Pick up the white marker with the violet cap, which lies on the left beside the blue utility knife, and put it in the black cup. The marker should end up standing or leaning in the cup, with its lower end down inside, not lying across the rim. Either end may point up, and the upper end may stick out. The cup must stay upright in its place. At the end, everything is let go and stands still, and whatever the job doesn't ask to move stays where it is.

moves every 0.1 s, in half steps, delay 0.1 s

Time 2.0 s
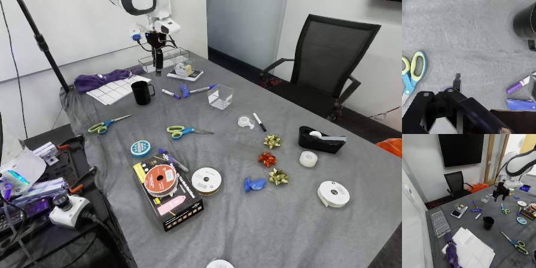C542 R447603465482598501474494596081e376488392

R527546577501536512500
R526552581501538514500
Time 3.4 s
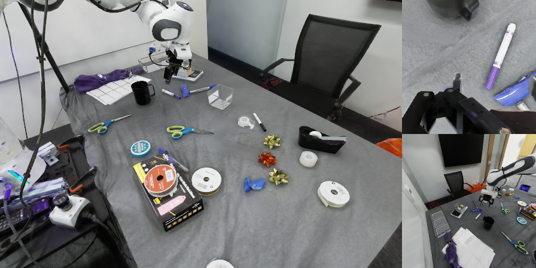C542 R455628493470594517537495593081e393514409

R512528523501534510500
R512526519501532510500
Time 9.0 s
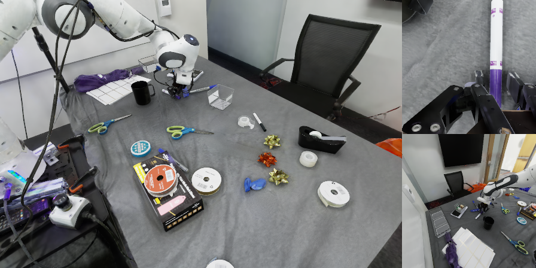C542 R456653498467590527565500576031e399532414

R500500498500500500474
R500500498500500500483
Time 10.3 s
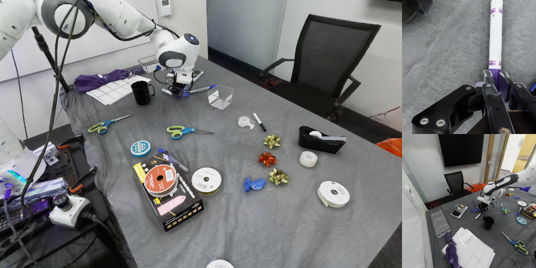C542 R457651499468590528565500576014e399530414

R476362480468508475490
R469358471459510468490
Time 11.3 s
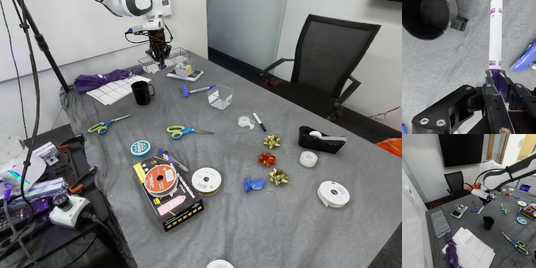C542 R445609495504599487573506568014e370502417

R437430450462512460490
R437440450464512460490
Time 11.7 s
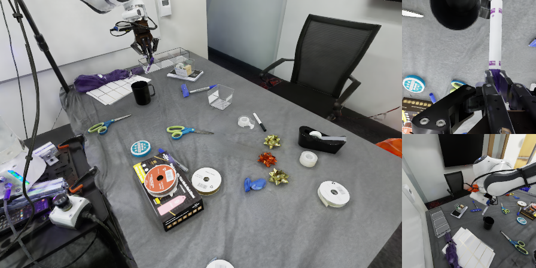C542 R434601489519592467577507563014e360498417

R469474465481508472490
R473478467482506474490
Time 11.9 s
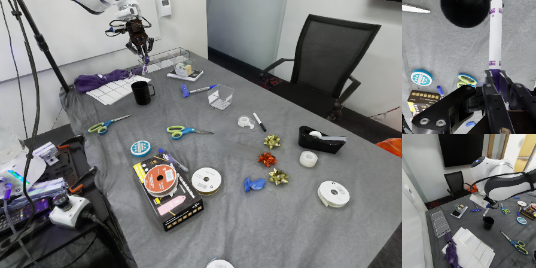C542 R430600487523589461579507561014e357497417

R472482473486504477490
R478484478488504479490
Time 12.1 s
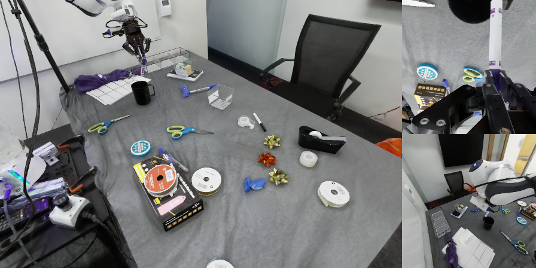C542 R428599485526586456580506560014e355497418

R482486480490502481490
R488486483492502483490
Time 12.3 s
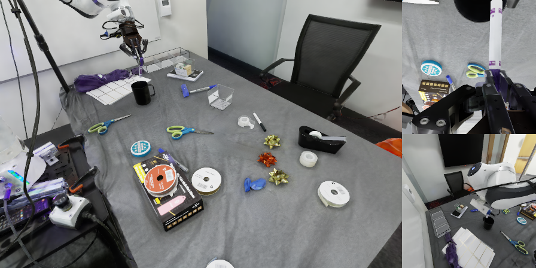C542 R425599484528584453581506559014e353497418

R495486487495502485490
R497488490495502485490
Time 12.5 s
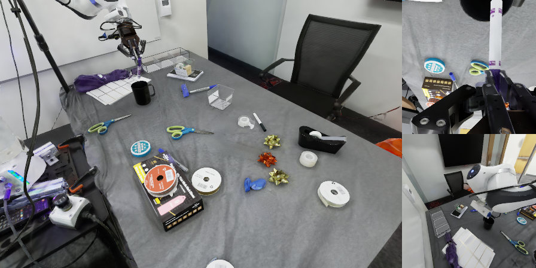C542 R423599483530582451581506558014e352497418

R499490490495500485490
R497494492494500483490
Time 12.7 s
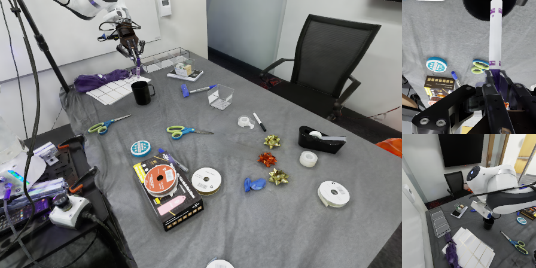C542 R422600482530581450582506558014e352497418

R497496494496500483490
R500494496497500486490
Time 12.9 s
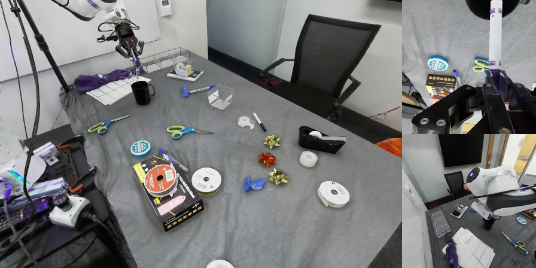C542 R421600482531580448582505557014e351497418

R506492499499498488490
R512490499499498488490
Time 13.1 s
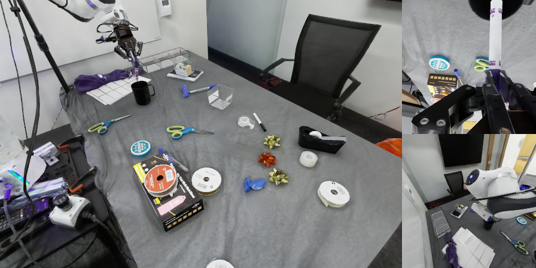C542 R420600481532579448582505557014e351497419

R514488501499498490490
R512488501499498490490
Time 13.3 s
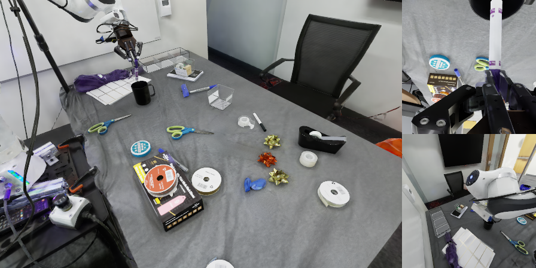C542 R420600481532579447582505557014e351497419

R512490503501498490490
R508492503501500492490
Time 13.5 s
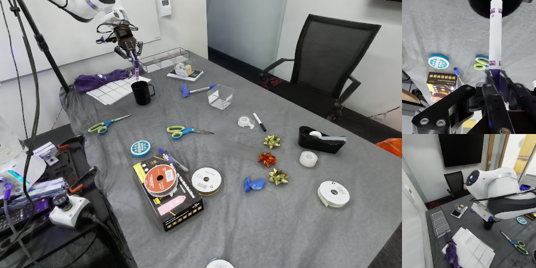C542 R421600481533578447582504557014e350497419

R504494502501500494490
R504498502
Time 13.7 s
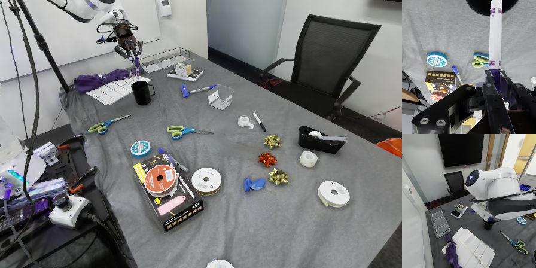C542 R422599481535578447582502557014e350497419

hold
hold
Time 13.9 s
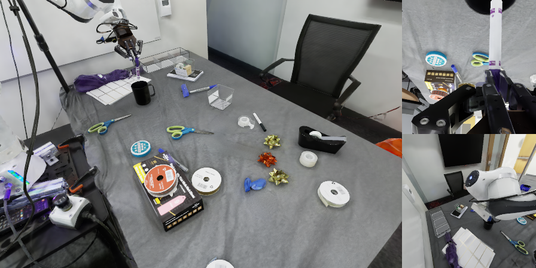C542 R422599481536577447582501557014e350497419

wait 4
R496524498496500498490
R491548493493502493490
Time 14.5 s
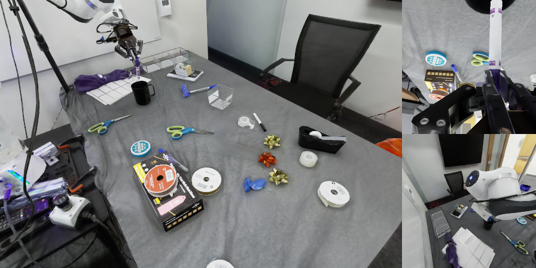C542 R422599481536577447582501557014e350497419

R488570499493502491490
R489580507493500491490
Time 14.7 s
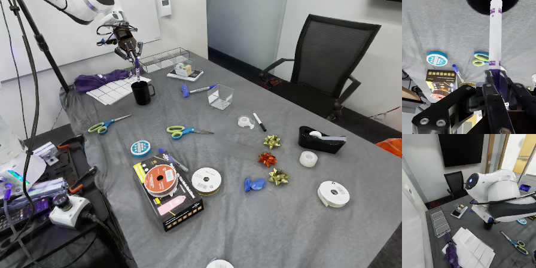C542 R421602480536576446583501556014e349498420

R493568511495500493490
R497558514
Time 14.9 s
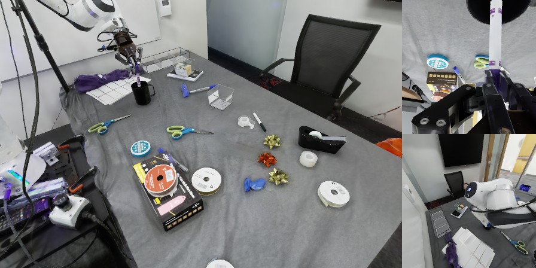C542 R420608480538574444583501556014e349500422

R498544516
R500536520
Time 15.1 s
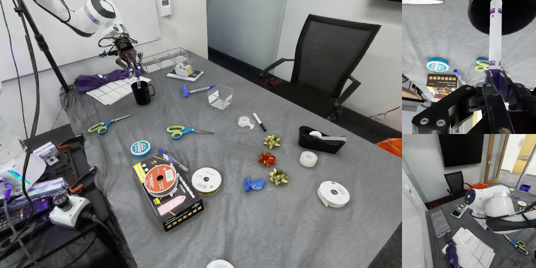C542 R420612480538572443583501556014e348503424

R498530522
R498520520
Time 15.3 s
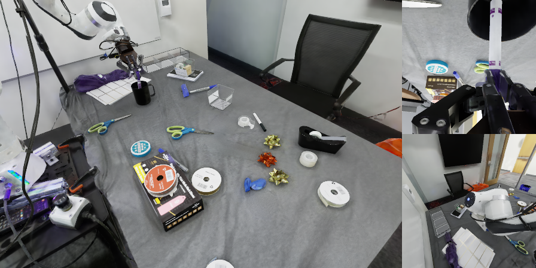C542 R420615480539572443583500556014e348504426

R496520520
R496520518
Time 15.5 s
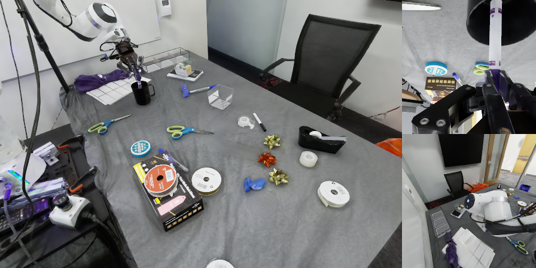C542 R420616480539572443582500557014e348505426

R496522518
R496524518
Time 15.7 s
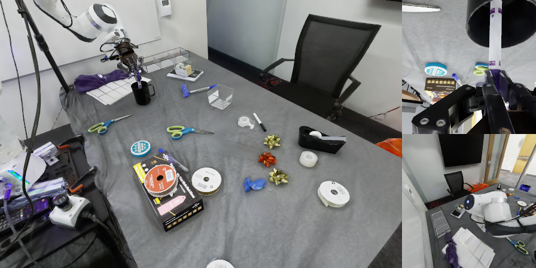C542 R419617480540572443582500557014e348505427

R496526520
R496522518
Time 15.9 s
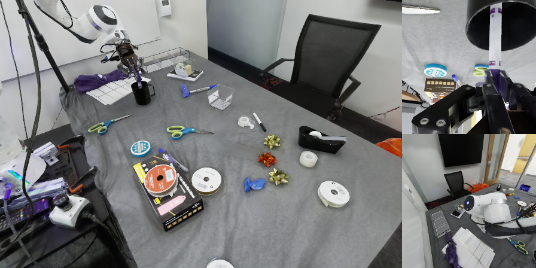C542 R419618481540572443582500557014e348506427

R496516518
R496512516
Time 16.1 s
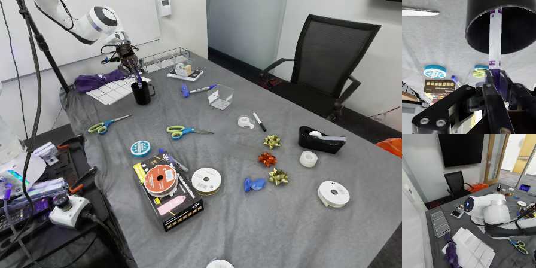C542 R419619481540571443582500557014e348507428

R496508516
R496508516
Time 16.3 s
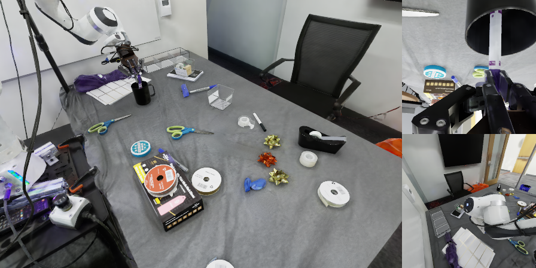C542 R419619481540571443582500557014e348507428

R496508516
R497508512
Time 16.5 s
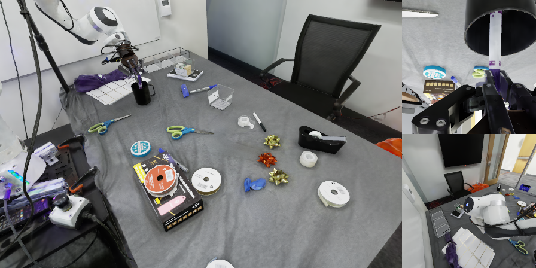C542 R419619482540572443582499557014e348507428

R497508508
R498506502
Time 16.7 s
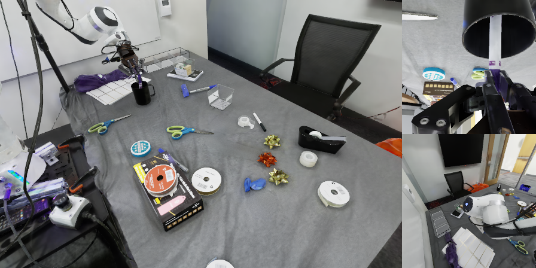C542 R419620483540572444582499557014e349508428

R496502500
R496500498
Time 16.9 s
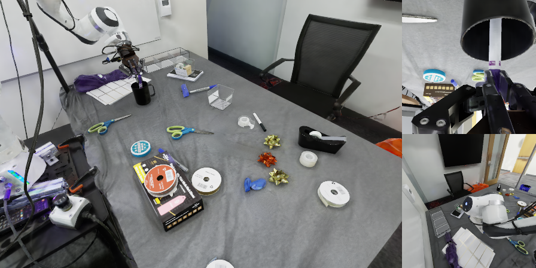C542 R419621483539573444583500556014e349508429

R496498498
R496496498
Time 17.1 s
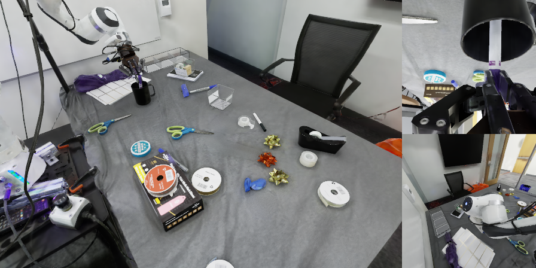C542 R419621483539573444583500556014e349508429

R498496498
R498496498
R498496496
R498496496
R498496498
R498496498
hold
